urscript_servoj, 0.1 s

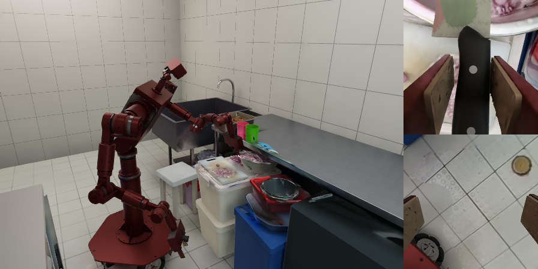R joints 118 -76 -86 -77 19 53 -9, 429 -398 -139, 33 2 -94, 0 -100 -3, 74. L joints -6 101 -32 -58 -28 104 -94, 692 194 171, 23 20 -95, 67 -74 0, 24. Base. Head 32 58. Camera 651 -1480 908, -11 93 -34, 99 12 0
servoj([2.0585, -1.3332, -1.5014, -1.3448, 0.3375, 0.9263, -0.1549]) # right
rq_move(0) # right
servoj([-0.1042, 1.7708, -0.5558, -1.0185, -0.4813, 1.8228, -1.6438]) # left
rq_move(173) # left
set_base([0.000, 0.000, 0.0000])
set_head([0.5565, 1.0116])

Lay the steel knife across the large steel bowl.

servoj([-0.1480, 1.7621, -0.5474, -0.8806, -0.4983, 1.7173, -1.5711]) # left
rq_move(255) # left
set_base([0.000, 0.000, 0.0007])
set_head([0.5549, 1.0106])
